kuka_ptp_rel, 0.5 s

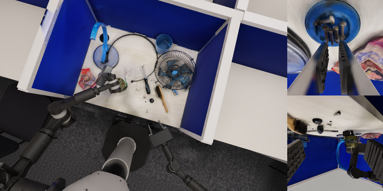R joints 98 -56 20 107 -43 -28 71, 368 -157 88, 68 61 -40, -67 74 -1, 70. L joints 35 94 -20 -48 -27 100 52, 594 312 36, 9 49 -86, -98 18 0, 12. Camera 435 -57 1228, 9 2 -100, 28 -96 0

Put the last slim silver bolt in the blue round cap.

R: GRIP(70.3)
L: PTP_REL {A1 -2.22, A2 -1.31, A3 -2.32, A4 -7.30, A5 -0.75, A6 7.98, A7 -0.11}
L: GRIP(60.3)
